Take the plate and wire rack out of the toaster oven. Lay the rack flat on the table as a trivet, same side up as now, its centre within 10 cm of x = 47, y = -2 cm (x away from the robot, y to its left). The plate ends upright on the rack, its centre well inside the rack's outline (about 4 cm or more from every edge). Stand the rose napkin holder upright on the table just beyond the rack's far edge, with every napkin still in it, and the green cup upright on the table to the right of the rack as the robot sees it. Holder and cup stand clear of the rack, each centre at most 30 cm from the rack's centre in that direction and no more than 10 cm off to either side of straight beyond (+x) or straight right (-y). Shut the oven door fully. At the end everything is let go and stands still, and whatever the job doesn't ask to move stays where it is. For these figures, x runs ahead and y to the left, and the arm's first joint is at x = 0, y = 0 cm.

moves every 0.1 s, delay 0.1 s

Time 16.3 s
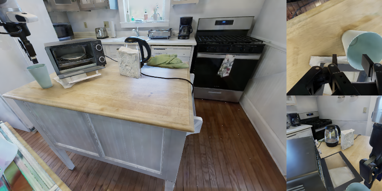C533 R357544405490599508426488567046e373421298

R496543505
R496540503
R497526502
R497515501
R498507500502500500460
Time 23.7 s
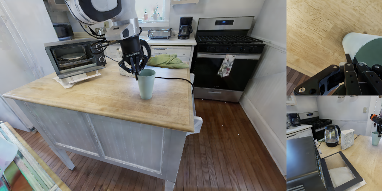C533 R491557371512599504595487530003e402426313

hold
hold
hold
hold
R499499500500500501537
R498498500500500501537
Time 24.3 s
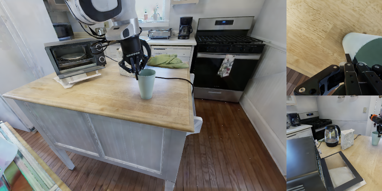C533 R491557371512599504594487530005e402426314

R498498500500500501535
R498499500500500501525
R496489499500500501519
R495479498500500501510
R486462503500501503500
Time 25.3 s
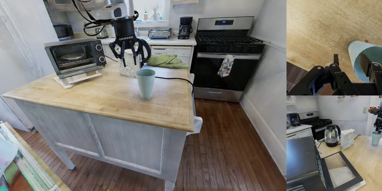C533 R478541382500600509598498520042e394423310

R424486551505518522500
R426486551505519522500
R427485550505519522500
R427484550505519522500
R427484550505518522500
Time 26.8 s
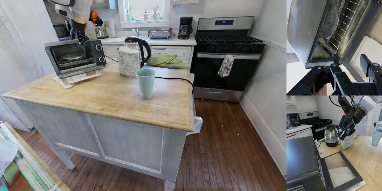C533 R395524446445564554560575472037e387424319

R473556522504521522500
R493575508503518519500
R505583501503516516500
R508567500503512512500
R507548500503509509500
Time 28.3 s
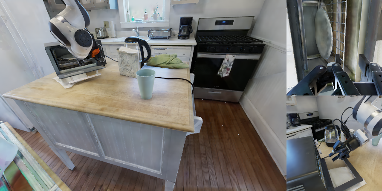C533 R389552453446542573525591466036e396433336

R497500497
R498500497
R499500498
hold
hold
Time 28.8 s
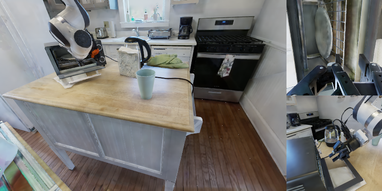C533 R388552452446542573525591466036e396433336

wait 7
R497503507
R494506514
R489511525
R486517536
R483523542
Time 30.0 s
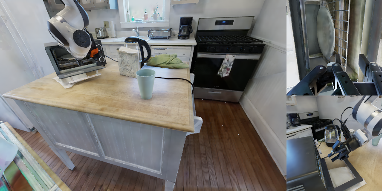C533 R386551455446541573524591467036e396434338

R481528544
R480530543
R481531541
R485528535
R488525531
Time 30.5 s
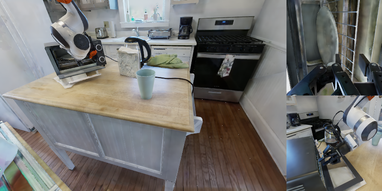C533 R378557467445541573524591467036e397440346

R494520523
R498516517
R500513512
R501511509
R500510507
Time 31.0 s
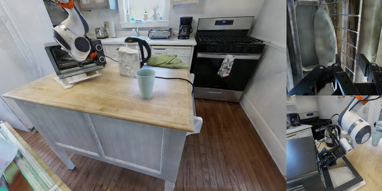C533 R377560471446542573525591466036e398444350

R499507505
R499505503499501499464
R500502502500501499464
R501500500500500500467
R501499499500500500476
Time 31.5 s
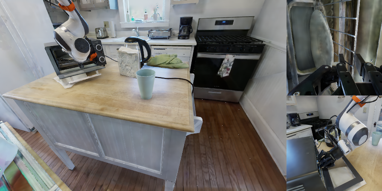C533 R376562473447543573525590466015e397445352

R502500498500500500485
R502502496499500500486
R507501488499500500486
R512501479498500499490
R519501468
R524500458497500498490
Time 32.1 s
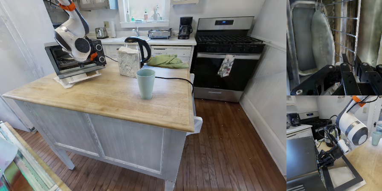C533 R377562473447542573525591466014e398444351

R528499451496500497490
R530499447496499497490
R531499446496499497490
R531499445496498497490
R530499447498498498490
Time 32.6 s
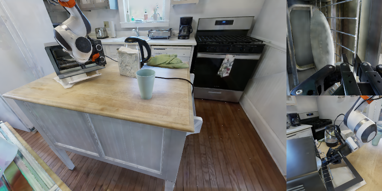C533 R386561461449545573526589463014e398440345

R528499448
R526499450503498502490
R523499452506497505490
R519498457509497507490
R515497462511497509490
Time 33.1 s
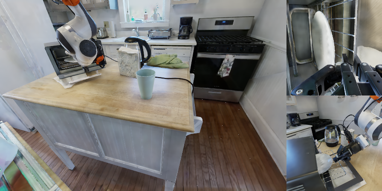C533 R397561448448539576522592468012e402437340

R509495469512497509490
R505494474513496510489
R503492477514496510490
R503491478514496510491
R506488475513496510493
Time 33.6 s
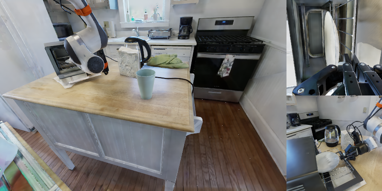C533 R401559441445520581512598483006e409440339

R509486471513496510494
R514486465511497509495
R518486460509497508500
R516482463508497507500
R513479468508497506500
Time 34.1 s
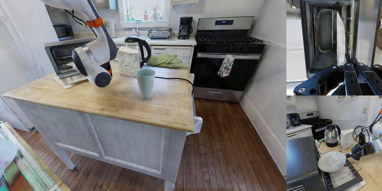C533 R409559431444508582504600493004e417443338

R505478478507497505497
R497479486506496504497
R491481491505496504497
R489482493504496504497
R490483493504496504497
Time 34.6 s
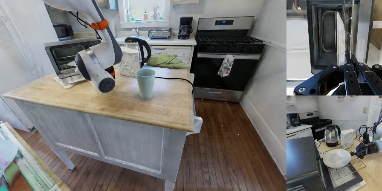C533 R412558427444505583503600496004e420444336

R490483493504496504497
R493485494503497503497
R497489496502498502497
R499492497
R500494499
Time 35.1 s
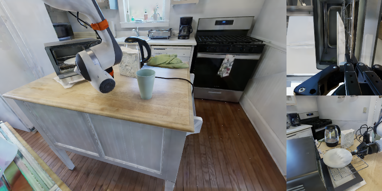C533 R410555425441500581500600500004e420444335

R499496500
R499498500
hold
hold
hold
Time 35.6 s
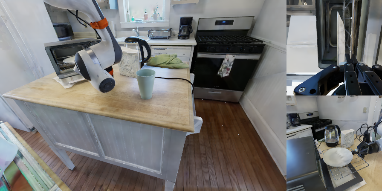C533 R409553425441500581500600501004e420443334

hold
R501502501
R501502501
R501502501
R501502501
R501502501
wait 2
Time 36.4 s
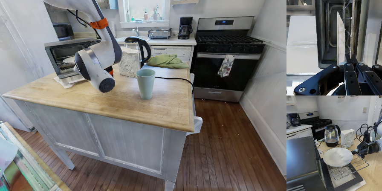C533 R409554425441500581500600500004e420443334

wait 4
R507500494500501500497
R514501487500502500497
R527502473499504500497
R538502461499506500497
R547501451500507500497
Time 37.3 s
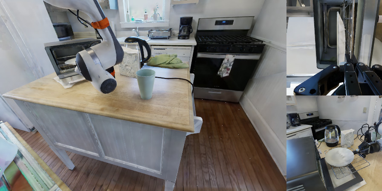C533 R415556421443503582502600497004e422443332

R549498445501508501497
R549496444501508501497
R547496444502508501497
R544497447501507500497
R541499450500507499497
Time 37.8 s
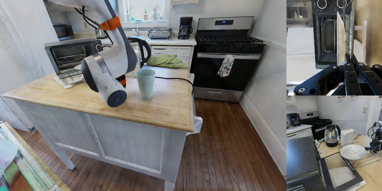C533 R435558400452506587502600494004e427443324

R536504455499505498497
R533508461497504497497
R528512467496503497497
R526516471495502496497
R520521478494501496497
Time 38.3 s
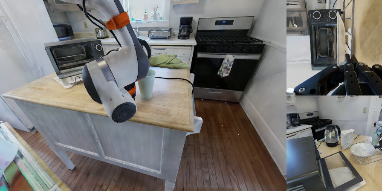C533 R448561385458513590505599488004e429443319

R516525483493501497497
R509526489493500497497
R504526494494500498497
R500522496493499497514
R498519499492499497500
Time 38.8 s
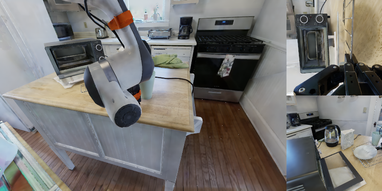C533 R453568381461523589509597479004e430443318

R498516500491498496508
R497514500490499495500
R498511500490499495505
R497508499489500495510
R496507498489500495518
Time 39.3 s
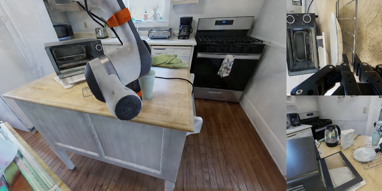C533 R454573381461535585515594469022e428442320

R495507496489500495510
R494506496489500495517
R494506495490500495509
R494504495493500497508
R494503495495500498500
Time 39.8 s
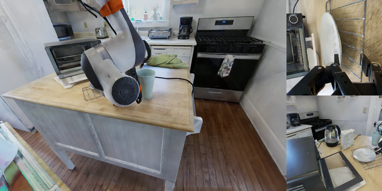C533 R454575382463547580520588458041e423438321

R494503494497500499500
R494504494
R494504494
R495503495
R497501497
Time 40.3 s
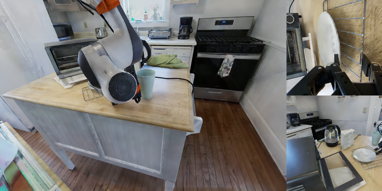C533 R453576381464549579520587456041e421437321

hold
hold
hold
hold
hold
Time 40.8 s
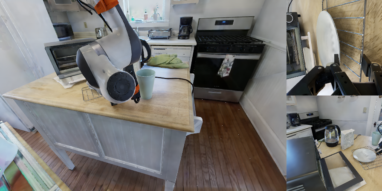C533 R452575380464549579520587455041e421437321

hold
R504501492
R508501484
R512492477
R514483474
R492473487502501501494
R470468501503502501494
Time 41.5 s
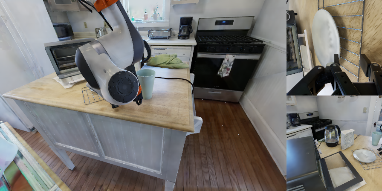C533 R455574373464551578522586454039e418435319

R441477516502501502489
R423489527501501502494
R415500534500502501488
R412508536499502499493
R413510534499502498488
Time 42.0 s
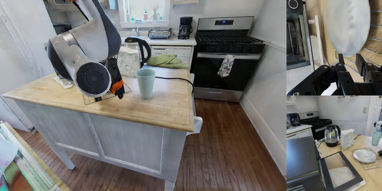C533 R433569381462549579520587456023e408429316

R416511532499503498494
R418510531500503498488
R420510531500502498493
R427510529500502497489
R434509528499502497495
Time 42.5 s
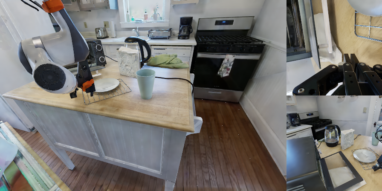C533 R397574395462549579520587455006e397427322

R451507523499502498494
R465506518
R484504512
R496504508501503498500
R502504506501503498500
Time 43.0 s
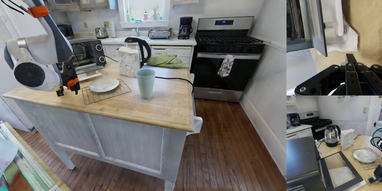C533 R382575400462550578520586454000e391427325

R503504505501503498500
R503503505
R502503506
R501503505
R500504504
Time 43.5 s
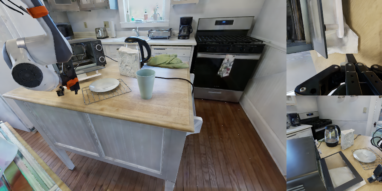C533 R382575401465550579521586454000e391427326

R501503503
R502502503
R503501503
R503501502
R502500501
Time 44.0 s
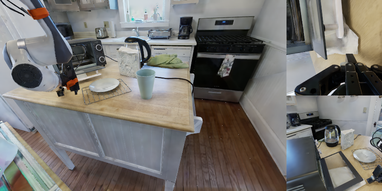C533 R382575401465550579521586454000e391427327

hold
hold
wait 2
R497500507
R494501515
R491500524
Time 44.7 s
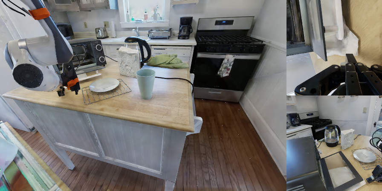C533 R382575403465550579521587454000e392428327

R488500530
R487490525
R487480518
R487467514
R487455512
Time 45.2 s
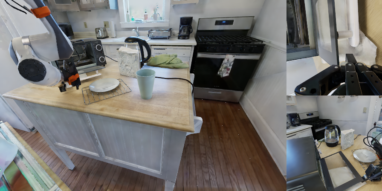C533 R380573411465551579523586454000e389427326

R484442517
R479432522
R472429529502500503500
R467430533502500503500
R463436538502500503500
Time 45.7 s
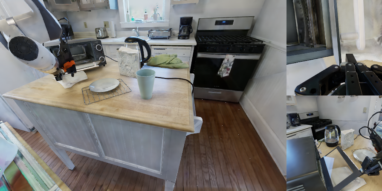C533 R376557418466552578523585453000e380423315

R460444541501500503500
R458455544501500504500
R458464545501500504500
R460475543500501504500
R463484542499501504500
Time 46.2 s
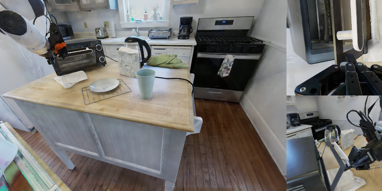C533 R364541433466551579524586455000e375422311

R468492538499501504500
R472498535499500503500
R478502527
R483504521
R487504516
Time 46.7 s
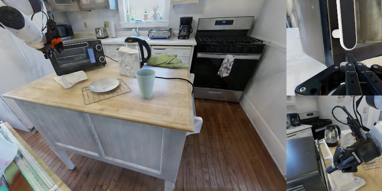C533 R355539443465550579522586454000e376423317

R489503514
R490502512
R490502511
R491501509
R493501506
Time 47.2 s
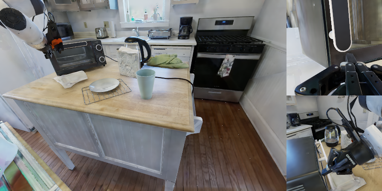C533 R353540447465550579521586454000e376424321

R495501504
R496501503
R496500503
R496500503
R496500503
R496500503
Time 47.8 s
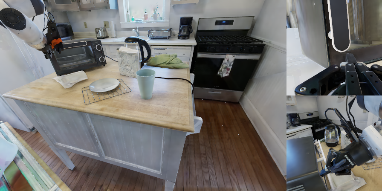C533 R353540447465551579521586454000e376424322

R496500503
R500496496
R503491489
R509482475500500501520
R516473461500500501520
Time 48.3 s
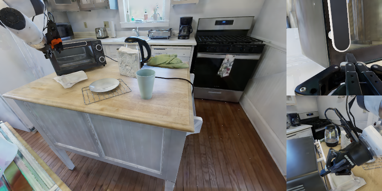C533 R353539447465551579522586454003e376424319

R521466449500500501540
R524462443501500501540
R520465448501500502540
R514471455501499503540
R507481467501499503540
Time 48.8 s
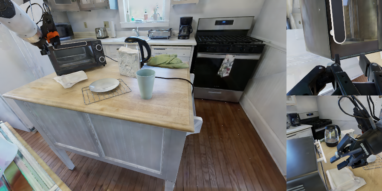C533 R360530434467552579523585453047e372421304

R502489476500498503540
R499495483500498503532
R498498488500498504523
R499499490500498504514
R499499491500498504506
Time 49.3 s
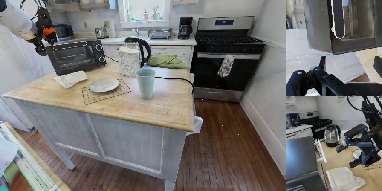C533 R361528430467551579522586454088e370421296

R500498492500499503500
R499497494
R499497496
R499497498
hold
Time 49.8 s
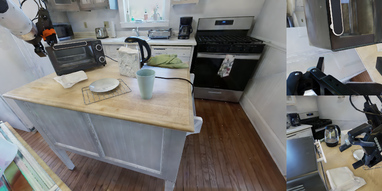C533 R361527428465550579520587454088e370421294

hold
R500502502
R500502502
R500502502
R500502502
R500502502
R500502502
R500502502
R500502502
R500501502
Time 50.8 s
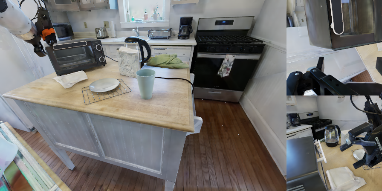C533 R361527428465550579520587454088e370421293

R500500502
R500499503
R500499502
R501499502
hold
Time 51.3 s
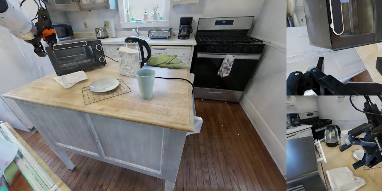C533 R360527428465550579520587454088e370421294

hold
hold
hold
hold
hold
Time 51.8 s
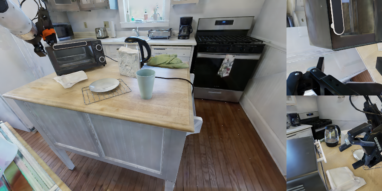C533 R360527428464550579520587454088e370421294

hold
hold
hold
hold
hold
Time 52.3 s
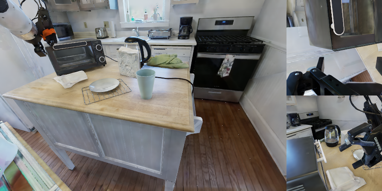C533 R361527428465550579521587454088e370421294

hold
hold
hold
hold
hold
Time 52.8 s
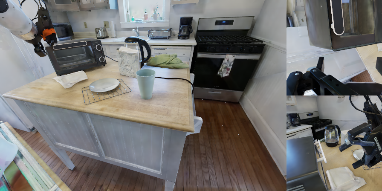C533 R361527428465550579521587454088e370421294

done
